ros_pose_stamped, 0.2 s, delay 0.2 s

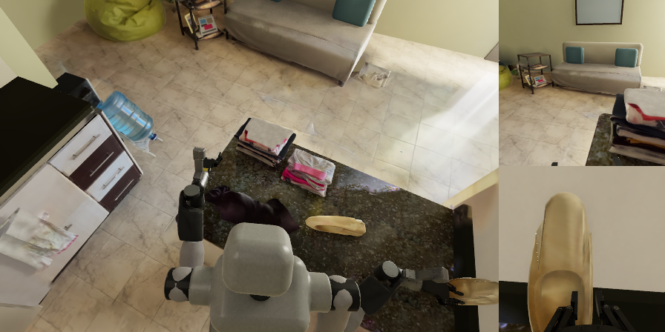R 43 -732 120, -29 -96 -1, -96 29 4, 21. L 574 234 174, 96 -10 -26, -10 -99 1, 70. Camera -97 38 1135, 54 1 -84, 6 -100 2
right_pose: {position: {x: 0.0426, y: -0.7318, z: 0.1201}, orientation: {x: 0.435, y: -0.563, z: 0.408, w: 0.572}}
right_gripper: {position: 0.0214}
left_pose: {position: {x: 0.5744, y: 0.2341, z: 0.1737}, orientation: {x: 0.793, y: -0.039, z: 0.607, w: 0.035}}
left_gripper: {position: 0.0704}

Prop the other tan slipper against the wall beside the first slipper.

right_pose: {position: {x: 0.0453, y: -0.7222, z: 0.1186}, orientation: {x: 0.436, y: -0.563, z: 0.406, w: 0.572}}
right_gripper: {position: 0.0219}
